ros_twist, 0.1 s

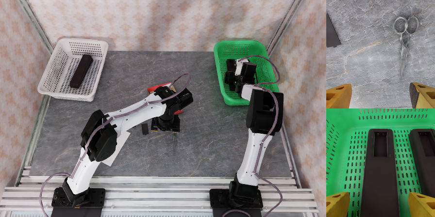R 586 -381 40, 80 -3 -60, -3 -100 1, 57. L 255 -29 94, 1 1 -100, -6 -100 -1, 60. Camera -140 -20 981, 49 0 -87, 1 -100 0

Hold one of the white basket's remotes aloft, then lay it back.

right_twist: {linear: {x: -0.016, y: 0.001, z: 0.067}, angular: {x: 0.00, y: 0.00, z: 0.00}}
right_gripper: {position: 0.056}
left_twist: {linear: {x: 0.049, y: 0.063, z: 0.012}, angular: {x: -0.01, y: -0.08, z: 0.04}}
left_gripper: {position: 0.060}
